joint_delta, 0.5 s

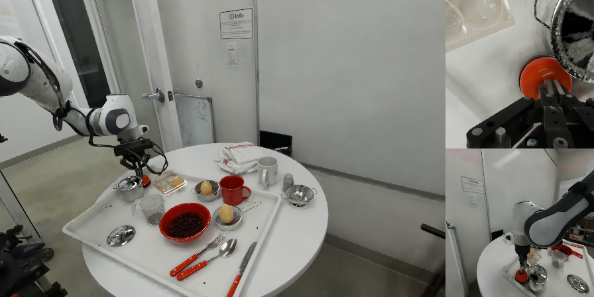R joints 31 62 -9 -75 10 135 -34, 656 293 64, -2 -2 -100, -81 59 0, 0. Camera 149 -517 598, 72 52 -46, 54 -84 -9

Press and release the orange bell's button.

R490521511515508519490500
